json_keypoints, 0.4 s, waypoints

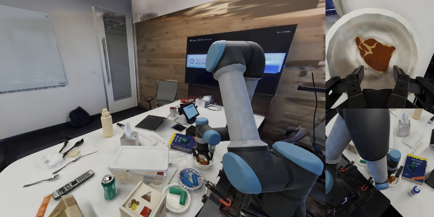R 346 -174 51, -14 -3 -99, -97 -17 14, 54. Camera 100 526 684, 61 -71 -36, -75 -66 1
{"arm": {"points": [362.7, -171.3, 169.7, 382.1, -168.0, 45.7, 309.7, -180.7, 56.2]}}

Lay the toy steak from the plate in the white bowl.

{"arm": {"points": [362.3, -170.9, 206.2, 381.6, -167.5, 82.2, 309.3, -180.2, 92.8]}}
